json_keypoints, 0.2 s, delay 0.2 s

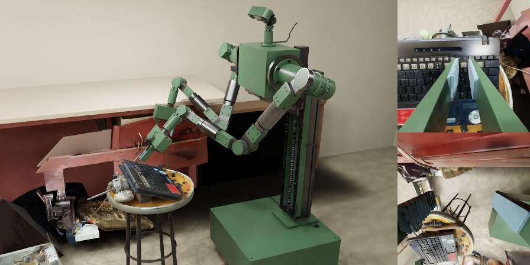R 394 -398 128, 28 1 -96, -96 -3 -28, 86. L 583 -58 145, 68 0 -74, 3 -100 3, 15. Camera 938 1681 909, -32 -88 -34, -94 34 0
{"right": {"points": [360.4, -398.6, 243.0, 444.6, -396.0, 142.4, 342.8, -399.5, 113.0]}, "left": {"points": [501.9, -57.4, 233.1, 583.4, -75.1, 145.1, 582.5, -40.2, 144.2]}}

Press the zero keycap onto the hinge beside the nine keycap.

{"right": {"points": [360.4, -398.6, 242.9, 444.5, -395.9, 142.3, 342.7, -399.5, 112.9]}, "left": {"points": [517.6, -56.7, 214.4, 601.5, -65.5, 128.4, 600.6, -45.5, 127.9]}}
